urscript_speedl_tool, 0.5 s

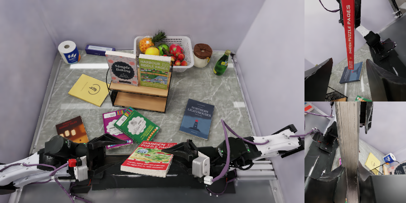R 57 637 175, -100 -4 -8, -4 -64 77, 15. L -89 652 188, 96 -23 -18, 2 65 -76, 61. Camera 969, 2 86 51, 100 -2 0

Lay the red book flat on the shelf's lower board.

speedl(in_tool([0.000, -0.003, 0.000, 0.00, -0.01, 0.00]), a=5) # right
rq_move(255) # right
speedl(in_tool([-0.001, -0.001, 0.001, 0.00, -0.01, 0.00]), a=5) # left
rq_move(81) # left
